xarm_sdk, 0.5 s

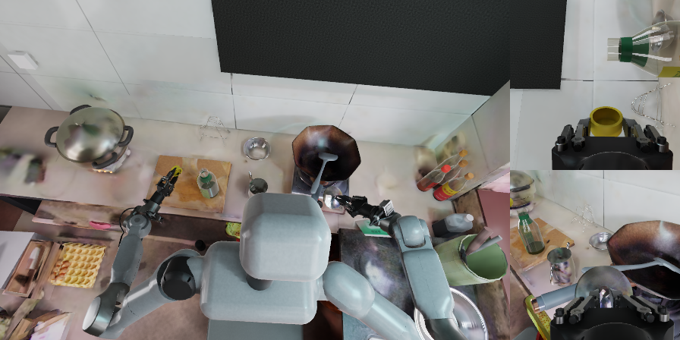R 346 -313 320, 58 55 -60, 68 -73 -1, 16. L 472 395 238, 92 -40 -1, -2 -2 -100, 47. Camera -96 8 1368, 47 2 -88, 5 -100 0
right.set_servo_cartesian([345.8, -312.9, 319.6, -179.0, -52.9, 42.3])
right.set_gripper_position(155)
left.set_servo_cartesian([471.9, 395.3, 238.1, -90.6, -1.5, -113.6])
left.set_gripper_position(445)

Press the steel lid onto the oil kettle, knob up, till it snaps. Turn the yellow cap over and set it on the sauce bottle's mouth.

right.set_servo_cartesian([364.5, -298.2, 334.4, -179.0, -54.6, 42.5])
right.set_gripper_position(0)
left.set_servo_cartesian([473.0, 384.1, 245.6, -89.0, 4.1, -114.7])
left.set_gripper_position(25)
